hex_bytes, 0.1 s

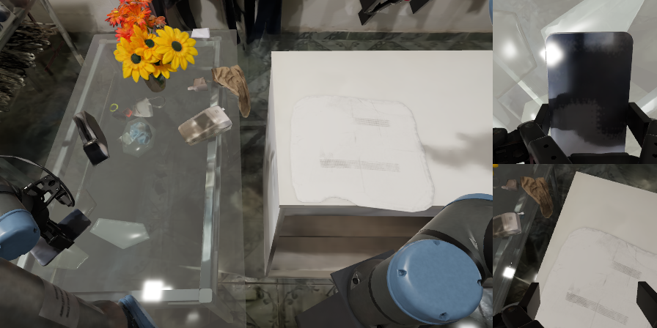R 224 280 453, -14 89 44, 95 -1 31, 88. L -494 741 234, 1 100 -1, 78 -1 -63, 72. Camera 749, -1 85 52, 100 1 0

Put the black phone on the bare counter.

80080080080080080000080180478C800800800A44
